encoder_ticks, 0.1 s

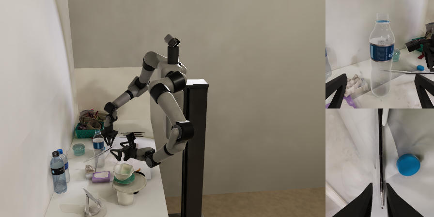R joints -21 44 -50 -105 13 73 -22, 400 -191 35, 0 0 -100, 78 -62 0, 17. L joints 16 65 -47 -113 11 -44 17, 344 97 154, 81 -58 3, -58 -81 0, 89. Torso joints 707. Base. Camera 286 1640 935, -11 -93 -34, -99 12 0
1812,2547,1474,848,2198,2874,1793,17,2227,2782,1516,767,2170,1545,2242,89,707,0,0,2048

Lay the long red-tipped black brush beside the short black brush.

1810,2547,1469,853,2194,2870,1792,18,2227,2782,1516,767,2170,1545,2242,90,707,0,0,2048
